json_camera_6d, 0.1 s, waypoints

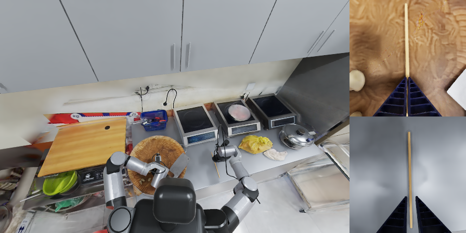R 369 392 1216, -4 49 87, 99 -8 9, 17. L -113 413 1100, -10 17 98, 98 -13 12, 5. Camera 1239, 1 -66 -75
{"right": {"position": [0.369, 0.392, 1.216], "rotation": [-0.118, -0.869, 0.481, 0.992, -0.084, 0.091], "gripper": 0.017}, "left": {"position": [-0.113, 0.413, 1.100], "rotation": [-0.149, -0.977, 0.151, 0.984, -0.131, 0.124], "gripper": 0.005}}

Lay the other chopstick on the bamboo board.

{"right": {"position": [0.369, 0.392, 1.216], "rotation": [-0.116, -0.868, 0.483, 0.993, -0.084, 0.087], "gripper": 0.018}, "left": {"position": [-0.113, 0.396, 1.079], "rotation": [-0.150, -0.977, 0.155, 0.983, -0.131, 0.125], "gripper": 0.000}}
